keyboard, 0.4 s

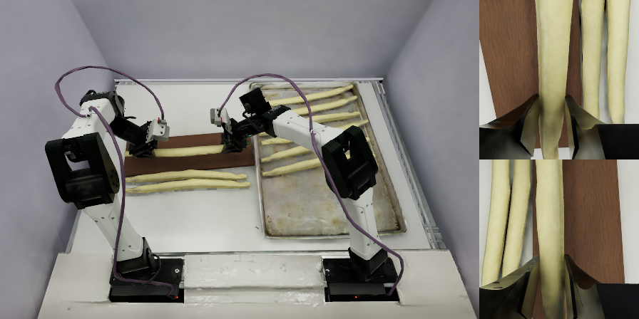R -51 763 486, -83 56 -6, -10 -3 99, 27. L -276 765 469, 58 81 6, 6 3 -100, 28. Camera 859, 1 87 50, 100 -1 0

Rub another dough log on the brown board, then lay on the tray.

R> d48 r7 s5 q1 l5 x7 L> d49 r14 s8 k1 q1 l1 x8
